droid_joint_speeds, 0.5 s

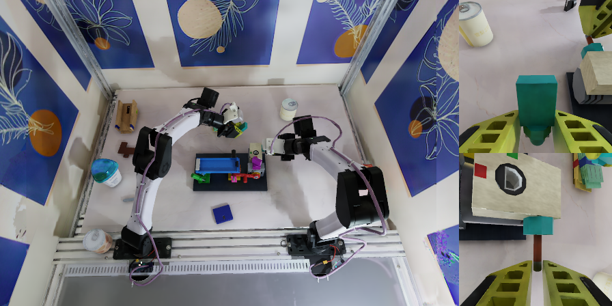R joints 9 86 51 -21 -24 -80, 351 -183 94, 43 48 -76, 88 -2 48, 7. L joints -27 134 110 -33 49 51, 438 -54 102, -2 -83 -56, -100 2 1, 25. Camera -169 -15 949, 51 1 -86, -2 -100 -2

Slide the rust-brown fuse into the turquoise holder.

[0.04, 0.00, 0.00, 0.02, 0.02, 0.03, 1.00, 0.00, 0.00, 0.00, 0.00, 0.00, 0.00, 1.00]
